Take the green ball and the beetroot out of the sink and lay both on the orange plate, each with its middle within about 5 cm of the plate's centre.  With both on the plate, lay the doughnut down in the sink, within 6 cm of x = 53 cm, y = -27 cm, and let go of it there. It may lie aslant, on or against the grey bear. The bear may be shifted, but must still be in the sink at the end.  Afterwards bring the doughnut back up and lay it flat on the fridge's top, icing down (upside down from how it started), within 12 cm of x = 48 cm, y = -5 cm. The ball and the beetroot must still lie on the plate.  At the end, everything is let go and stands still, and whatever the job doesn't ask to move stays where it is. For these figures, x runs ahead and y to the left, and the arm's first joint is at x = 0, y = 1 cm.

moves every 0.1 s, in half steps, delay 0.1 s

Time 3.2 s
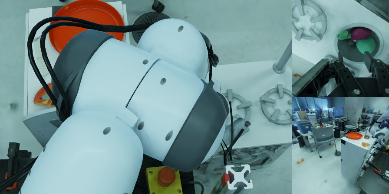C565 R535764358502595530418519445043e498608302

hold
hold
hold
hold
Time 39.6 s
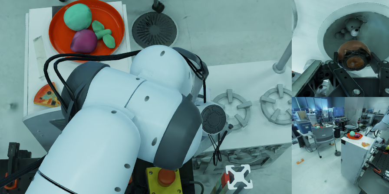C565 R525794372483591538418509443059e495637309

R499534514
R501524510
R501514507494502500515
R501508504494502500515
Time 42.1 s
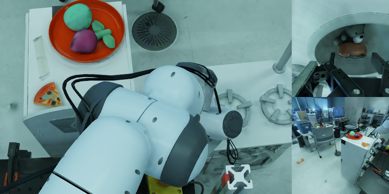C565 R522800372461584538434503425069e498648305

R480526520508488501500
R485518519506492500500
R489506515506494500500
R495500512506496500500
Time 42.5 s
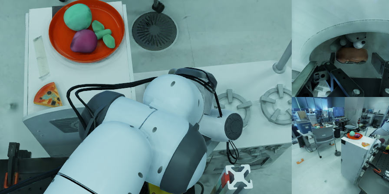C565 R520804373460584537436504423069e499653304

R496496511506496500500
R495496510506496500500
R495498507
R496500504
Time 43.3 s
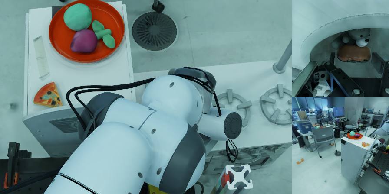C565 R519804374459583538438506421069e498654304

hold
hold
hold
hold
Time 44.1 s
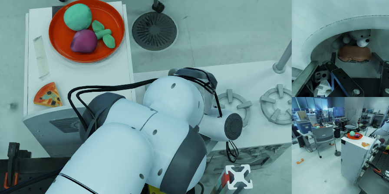C565 R520804374459582539438506422059e499654304

R500500500500500500460
R500500500499500499460
R500500500499500499460
hold
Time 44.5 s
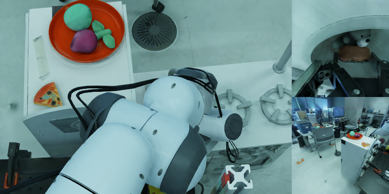C565 R520804374459582539438506422059e499653304

hold
R511476488
R521454476496500498490
R531418454486500491490
R535386431477500486490
R532350415473498481490
R521324406470498481490
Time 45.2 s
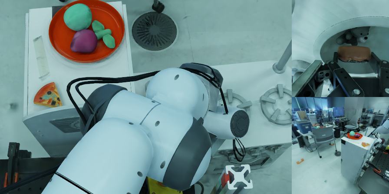C565 R526794371463586536438506422059e499641305

R505306410473498484490e472270498
R495296413478498487490e469270480
R485290423482498489490
R479290428484500491490
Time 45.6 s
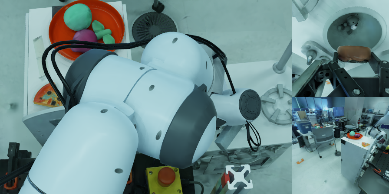C565 R530769366468590529440505420059e496616305

R470292439481500488490
R462294451481500485490
R453296462480500483490
R448298469481502482490
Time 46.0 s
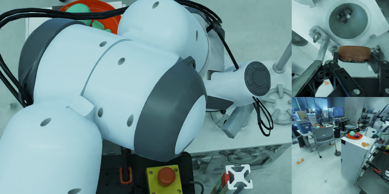C565 R529745363473593525442505419059e489595301

R445302471481502479490
R444306470481504479490
R431314468479504473490e409370380
R418320468478504469490
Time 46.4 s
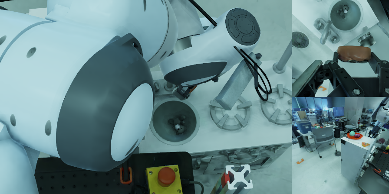C565 R523714365485598515444504417059e473574290

R396340464475504460490
R413388465483506469490
R399402464482506465490
R431440462489506475490
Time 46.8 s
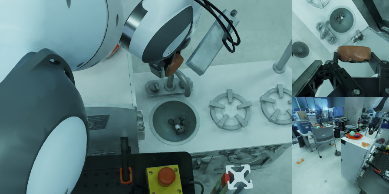C565 R511693365504600504446505416059e462562277

R416442460481506463490
R433458463486506472490
R407446465478506458490
R393446464473504446490
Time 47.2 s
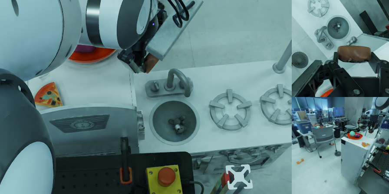C565 R502687362519598496447507416059e458559270

R383440462469504432490
R397452468468504424490
R419464472467504420490
R457490479469502420490
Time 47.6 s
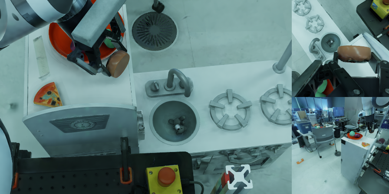C565 R483681356546586480449507414059e450559269

R482512486471502422490
R498536494476502431490
R500552500478502436490e401596596
R501556507486500451490
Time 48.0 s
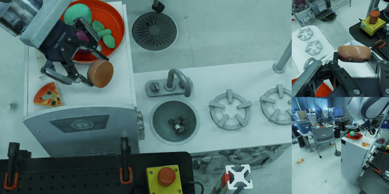C565 R477684350573560466452509412059e434568279

R502556511491500463490
R506534516497500476490
R512510516501502483490
R510492515504502489490
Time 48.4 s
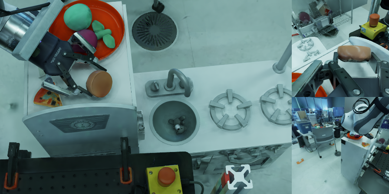C565 R476693350580547464455509411059e426577287

R508484512505504493490
R505484509506502495490
R505486506506502495490
R504490504504500496490
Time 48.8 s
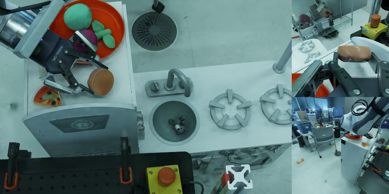C565 R477692351581546463454510412059e425578288

R503492500
R501496499
R500496497
R500496497
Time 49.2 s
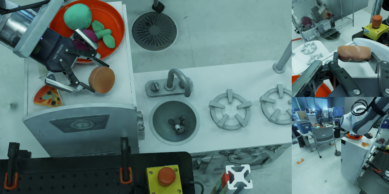C565 R477692352582545464454513412059e426578288

R499498496
R499500496
R500500494
R500502494
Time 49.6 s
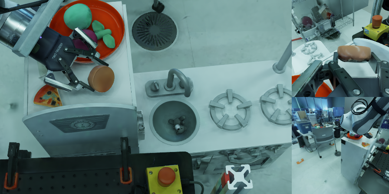C565 R477691352581546464454513412059e426578288

R503502495
R502502496
hold
hold
hold
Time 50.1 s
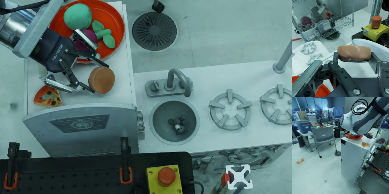C565 R477691352581546464454512412059e426578288

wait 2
R500514500
R500528500
R500536503
R500542506
R502540509
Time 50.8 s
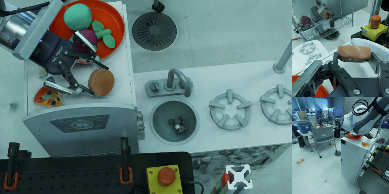C565 R477693351581546464454512412059e426578288

R502536509
R502528509501502499514
R501524510503502500514
R499520511503502500514
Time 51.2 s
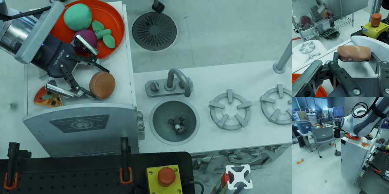C565 R477695350582545464454512412064e426579289

R499520511503502500508
R499520511
R499518511
R498514510
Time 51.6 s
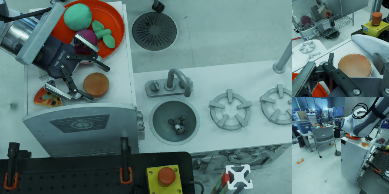C565 R477696350582545464455512412073e426580290

R497508508
R497502505
hold
hold
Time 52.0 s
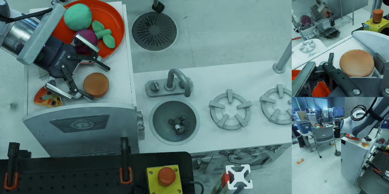C565 R477698352581546464454513412073e425581291

R500496497
R502496496
R502496496
R502496496
R502496496
R502496496
R500496497
R500496497
R499496496
R490478501
R481460503
R471430510501498504500
R459408515502498509500
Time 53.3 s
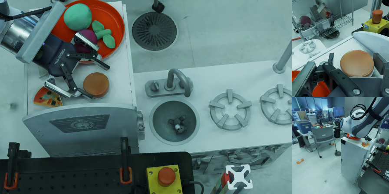C565 R476696352581545464453513413073e425580290

R458390516506498516500
R459382515509498522500
R465388509508500525500
R469396504507500523500
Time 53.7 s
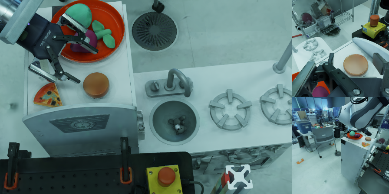C565 R470680356578553466453513413073e429572283

R479430497505498517500
R486462494501498510500
R492488491
R496502490
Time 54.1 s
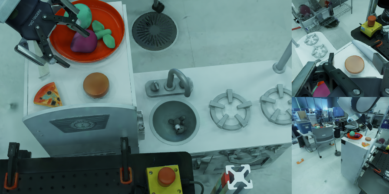C565 R468671357573560468451513414073e434567278

R498504489
R498504491
R498502494
hold
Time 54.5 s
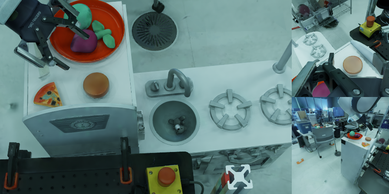C565 R468671356573559467452511413073e434566278

hold
hold
hold
hold
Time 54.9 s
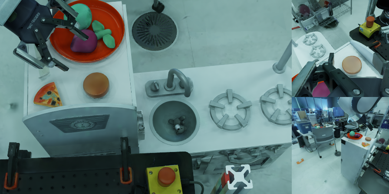C565 R468671356574559467452511413073e434566277

hold
hold
hold
hold
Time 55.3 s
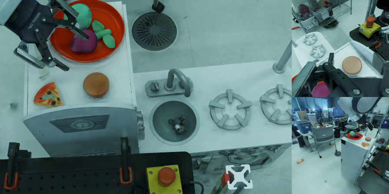C565 R468671356574559467452511413073e434566278

hold
hold
hold
hold
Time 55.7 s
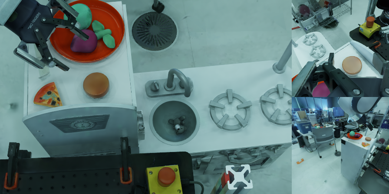C565 R468671356574559467452511413073e434566277

hold
hold
hold
hold
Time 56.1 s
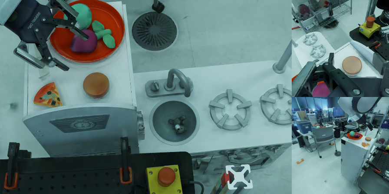C565 R468671356573559467452511413073e434566277

done
